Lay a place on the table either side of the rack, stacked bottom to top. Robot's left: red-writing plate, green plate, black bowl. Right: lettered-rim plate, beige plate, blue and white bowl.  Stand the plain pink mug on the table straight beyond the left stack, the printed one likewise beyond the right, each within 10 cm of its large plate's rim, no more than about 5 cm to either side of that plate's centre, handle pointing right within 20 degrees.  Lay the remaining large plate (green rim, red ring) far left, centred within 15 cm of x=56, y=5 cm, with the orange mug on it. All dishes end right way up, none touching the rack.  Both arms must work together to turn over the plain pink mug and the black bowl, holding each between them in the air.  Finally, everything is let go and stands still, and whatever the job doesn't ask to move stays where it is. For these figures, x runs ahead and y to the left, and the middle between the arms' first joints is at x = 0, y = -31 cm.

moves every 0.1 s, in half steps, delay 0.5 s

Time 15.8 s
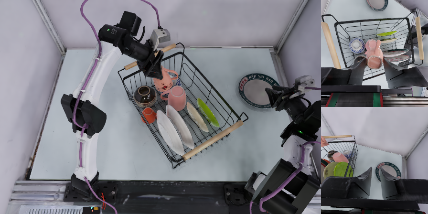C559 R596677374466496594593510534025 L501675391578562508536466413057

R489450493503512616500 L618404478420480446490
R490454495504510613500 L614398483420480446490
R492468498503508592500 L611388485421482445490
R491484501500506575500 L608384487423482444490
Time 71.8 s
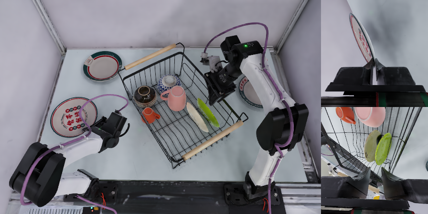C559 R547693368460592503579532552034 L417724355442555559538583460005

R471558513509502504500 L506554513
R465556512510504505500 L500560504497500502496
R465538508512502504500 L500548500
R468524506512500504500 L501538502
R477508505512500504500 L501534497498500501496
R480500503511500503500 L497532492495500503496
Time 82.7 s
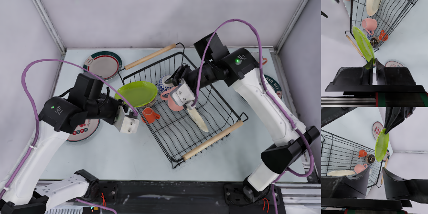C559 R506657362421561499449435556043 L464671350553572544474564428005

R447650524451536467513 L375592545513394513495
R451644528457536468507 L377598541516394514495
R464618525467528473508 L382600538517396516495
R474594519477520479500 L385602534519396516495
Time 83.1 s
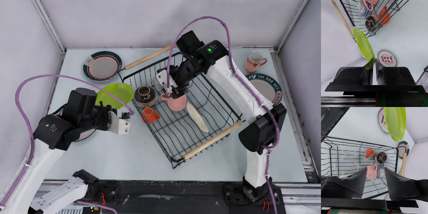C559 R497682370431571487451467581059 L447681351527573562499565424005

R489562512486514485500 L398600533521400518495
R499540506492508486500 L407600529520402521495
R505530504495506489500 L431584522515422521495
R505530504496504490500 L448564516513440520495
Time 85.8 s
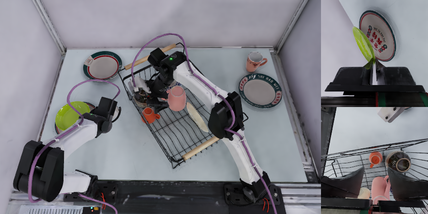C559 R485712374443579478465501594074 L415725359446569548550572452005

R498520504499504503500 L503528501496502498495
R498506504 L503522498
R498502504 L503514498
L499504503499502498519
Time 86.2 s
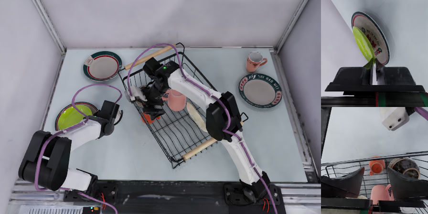C559 R482720371444579475462502592074 L414730359445569547550572451005

L494496506499502498519
L494496506498502497518
L496498505
R500498500499502503460 L503498505
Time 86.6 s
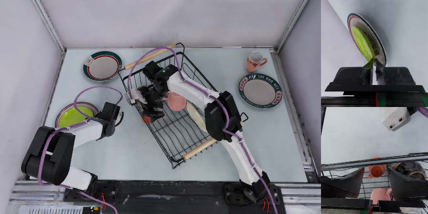C559 R482723371444579476462502593074 L415733359445570546550572451005

R500494500501502502460 L506498506500506496500
R500492500501500502460 L507498507500506496500
R502492499501500502460 L506498506500506496500
R502492499501500502460 L506498506500504496500
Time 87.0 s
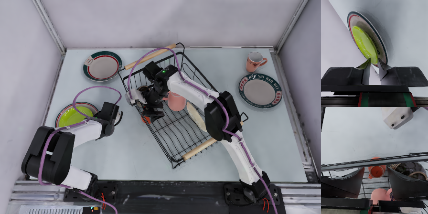C559 R482724371444579476463502593074 L413733359444570545550572452023

R502492499501500502460 L506498506
R513472494496500498490 L503500498
R526450489490498495490 L500500493497498499500
R528414496487504498490 L512492469494496501500
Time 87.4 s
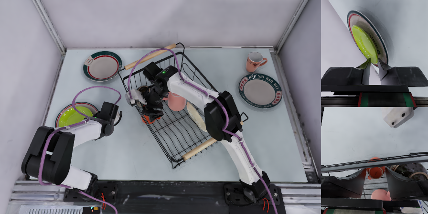C559 R482724371443579476463502593060 L413733359444570545549572450024

R525382506489506505490 L522484444489496505500
R530370514480524517490 L548462437493496497500
R541372510465538524490 L566440440503498489500
R553392505449554524490 L563428477522494463500
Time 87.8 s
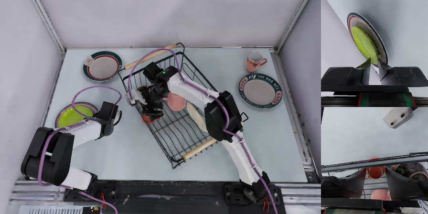C559 R483722370445579475464504593060 L414732359446571546550571450024

R551384506444562528490 L555428506535492438500
R535382504441566527490 L546434525539492422500
R516384507441564530490 L551436537540496416500
R495398510438562529490 L565436547539502415500
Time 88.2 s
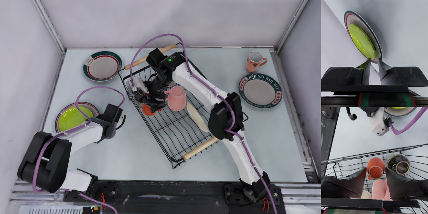C559 R487705374436573477475508596060 L423727354452573548552568449024

R486410511433558528490 L576432554542506413500
R475416516427554527490 L583420561546508410505
R469414519425552528490 L585410565551508407505
R463410520423548527490 L586398567552510406505
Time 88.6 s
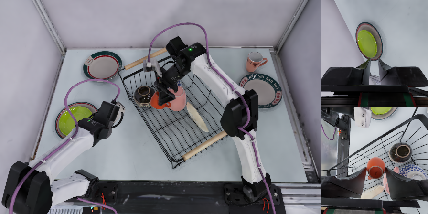C559 R495693375425563482502531595060 L427716356471573562572559464024

R461410520421544525490 L583390566554512405500
R461406524421542525490 L577386560554514405500
R460406527420540526490 L574388555553514403500
R465408534419538525490 L569390542551518405500
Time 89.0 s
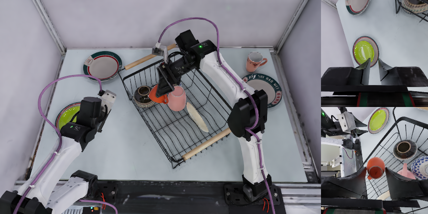C559 R494685377415551486524561575060 L434707362498564576590534474028

R468406539418538523490 L564388535550520406500
R470398547420538524490 L555376527552522406500
R469402552420538524490 L549368519554524405500
R462412552420536524490 L541366510554526405505
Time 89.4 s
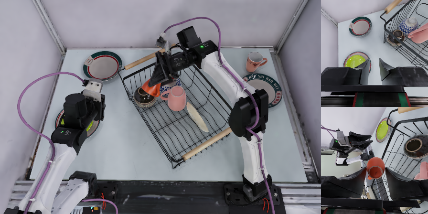C559 R488676379409539489532586539060 L441691371520537591598501478029

R456420551420534524490 L537366503553530408505
R453440538434526520490 L532376499548530411500
R453460531447520514490 L528382496545530413500
R462480522468514508490 L530422503530526427500
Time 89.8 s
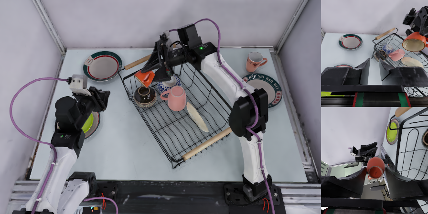C559 R483667384404529493529595494060 L447677376533504594589467470029

R468496517482510504490 L531458509515522441500
R478504521495508503490 L524480504507516462500
R483510522501508502490 L512488497504510476500
R486512523504506502490 L506490494505504485500
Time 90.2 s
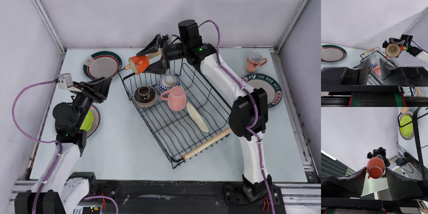C559 R479657389402519498518588457060 L450663379536471589567442454033

R485514521506506501490 L504498495501504490500
R487512517506504501490 L504506500497502492500
R490508511 L507512500496502493500
R495496503 L506514501497502495500
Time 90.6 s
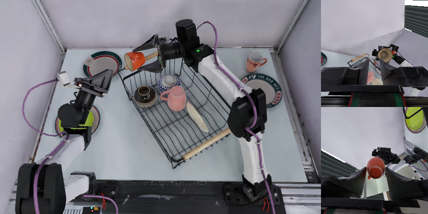C559 R477655388402518498516584448060 L453658381536458584550433445033

R499486498 L504512502
R500486496 L499508503
R501486497 L500500500
R501488497
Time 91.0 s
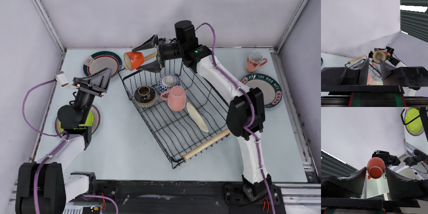C559 R475659391402518501515584448060 L453656380535455582547432443033

R501488497
R501492497
R501496497
hold
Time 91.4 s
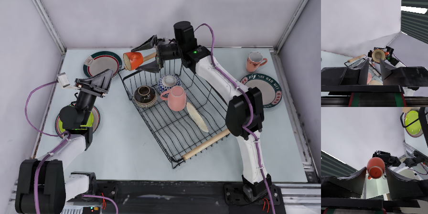C559 R475658391402518501515584449060 L453658380535456583545431444033

hold
L512490516506504494500
L526478534513510490500
L539482556512514485500
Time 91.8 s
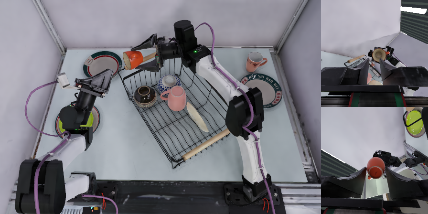C559 R475657391401517501514585450060 L453658380535456583545431444033

L545476569511514484500
L544464552513508487500
L542464537513504490500
L532464520510500494500
L524470516510500496500
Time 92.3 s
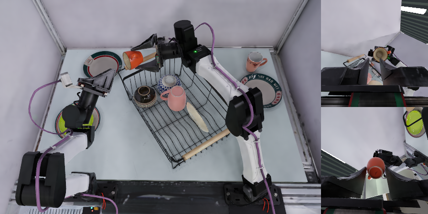C559 R475657391401517501514585450060 L458662387537457582541428444033

L510474513508498497500
L505476511507498500500
L501478509507498500500
L501476509507498500500
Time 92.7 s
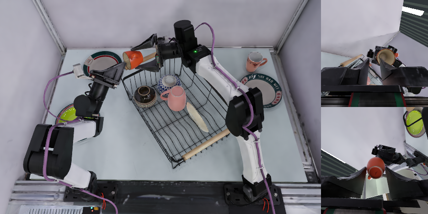C559 R475657391401517501514585450060 L465661392539454580535427441033

L501476509507498500500
L503476508507498500500
L501482506507498500467
L502494503503500501467
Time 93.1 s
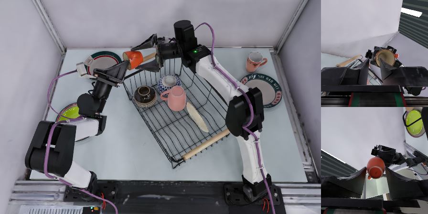C559 R475657391401517501514585449060 L466661393538453580534427441033

L499500503501500502478
L502498499500502500495
L502498499500502500495
L502500499500502500495
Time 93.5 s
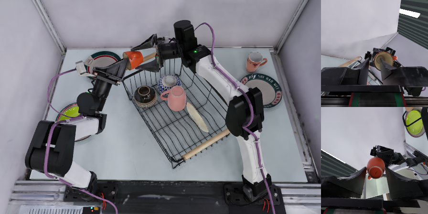C559 R475657391401517501514585449060 L466658393537451579535429439014

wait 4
R500500500500500500515
R500500500500500500515
R500500500500500500515
hold
L499496498
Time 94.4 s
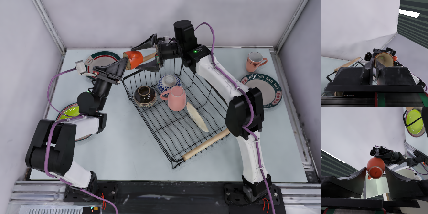C559 R475657391401517501514585449060 L466658394537451579535429439006

L499496498
L499496498
R522506510499498498500 L500496500
R542514519496496498500
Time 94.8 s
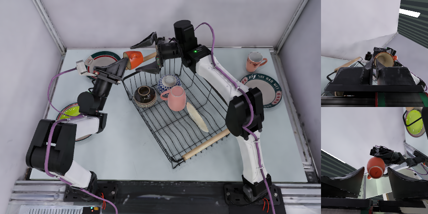C559 R475657391401517501514585449074 L466658394537451579535429439006

R581522525499496494500 L503502501498502501495
R612534532498498489500 L506510501495502503495
R635558524520498478500 L491526520484504512495
R640572505541494467500 L474540537475504520495
R613578477562484459500 L443550568465502534495
R590576458576476455500 L418558591456500544495
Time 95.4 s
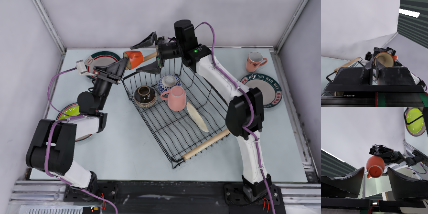C559 R477656390401517498516586451074 L466658394538451579535429439006

R569584455577470450500 L409568608452500556495
R561594458576468444500 L413584613447500563495
R558592464574466440505 L424618613442504569495
R556594470570464438505 L429644605437506572495
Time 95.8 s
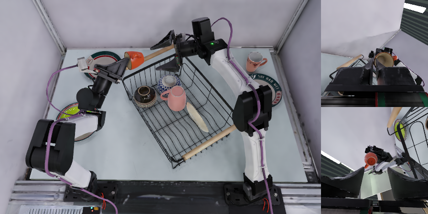C559 R496665396404528502525590465074 L464662399543461581539426444006

R554588469565460434505 L429660594438508574495
R553576472564458432500 L426666581440510577495
R556564480563456430500 L422672567443512578495
R558562487560456430500 L419674555444514577495
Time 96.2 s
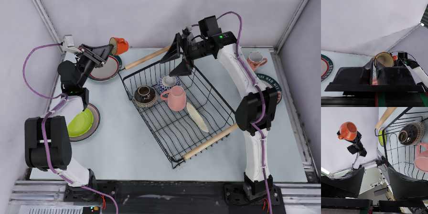C559 R504673391411546504546588507075 L448663418545485588559431458006

R561558495556454427500 L415672546448512575495
R560556502552454425500 L409666540450512576495
R555556508548454426505 L411648534457510571495
R548566513542454424505 L414632532464510567495
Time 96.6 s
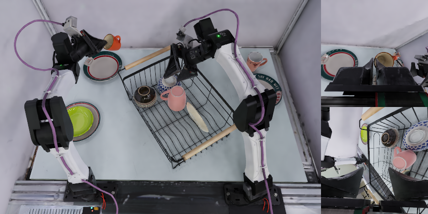C559 R508683388426567507563564544080 L437680437545522587580447472006

R537572510527462434500 L430600524474508554495
R526574512516470446500 L445572522485506540495
R525566510504484460500 L463546504488504526495
R526556507496494472500 L475524494492502517495
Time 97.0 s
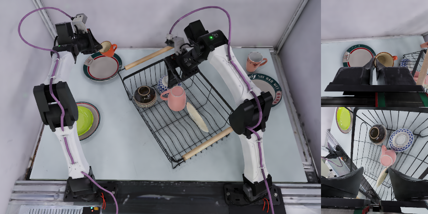C559 R512687387446583515563527573081 L426700449536552577593472476006

R527544502493500478500 L484514489495502510495
R523536500492502484500 L488510489495502508495
R521534499492502486500 L490508492496502505495
R518534496490502487500 L492508491
